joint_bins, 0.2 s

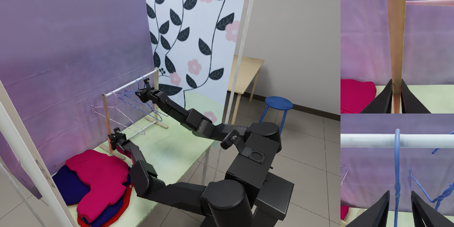R joints -68 7 29 -64 -20 -21 42, 855 -138 380, 100 2 -10, 2 -100 1, 33. L joints 63 -4 -56 38 51 24 4, 891 94 166, 100 -5 0, -5 -100 0, 12. Torso joints 120. Base. Camera 55 581 942, 50 -65 -56, -79 -61 0

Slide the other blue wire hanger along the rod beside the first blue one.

128 128 128 127 128 128 128 87 128 128 128 128 128 128 128 0 128 128 128 128
